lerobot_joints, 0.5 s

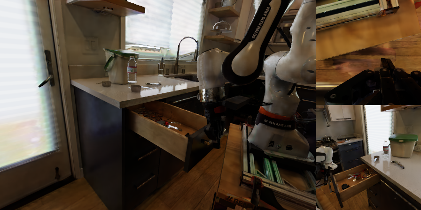R joints 22 -9 20 -171 36 149 23, 178 194 -79, -30 8 -95, 25 97 0, 0. Camera 155 746 231, 44 -84 -32, -87 -48 7
{"j1.pos": 22.2, "j2.pos": -8.5, "j3.pos": 20.1, "j4.pos": -170.5, "j5.pos": 36.1, "j6.pos": 149.2, "j7.pos": 23.2, "grip.pos": 0}

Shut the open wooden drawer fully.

{"j1.pos": 16.8, "j2.pos": -5.6, "j3.pos": 18.9, "j4.pos": -166.9, "j5.pos": 28.5, "j6.pos": 149.8, "j7.pos": 23.6, "grip.pos": 0}
